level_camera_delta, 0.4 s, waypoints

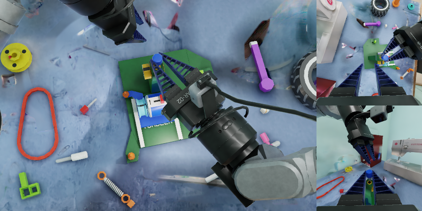R 17 675 280, -66 -4 75, 75 1 66, 20. L -16 658 334, 51 86 3, 15 -6 -99, 38. Camera 858, 2 96 27, 100 -3 0

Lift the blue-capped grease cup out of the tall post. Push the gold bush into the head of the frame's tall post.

R499510500500500500480 L500500500500500500499
